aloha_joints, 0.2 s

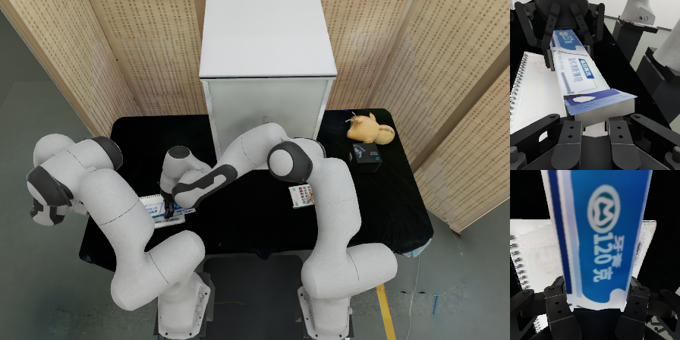R joints 14 58 48 -102 -32 148 101, 308 358 36, -23 32 -92, -95 -28 14, 57. L joints 38 43 19 -112 -32 85 120, 271 484 47, -14 -90 -41, -98 6 20, 18. Camera -194 2 1182, 52 0 -86, 1 -100 1
[0.670, 0.750, 0.329, -1.950, -0.552, 1.485, 2.087, 0.21, 0.246, 1.008, 0.836, -1.786, -0.562, 2.591, 1.764, 0.68]

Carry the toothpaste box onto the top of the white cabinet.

[0.672, 0.711, 0.337, -2.003, -0.579, 1.527, 2.095, 0.21, 0.284, 0.903, 0.760, -1.911, -0.692, 2.777, 1.868, 0.68]
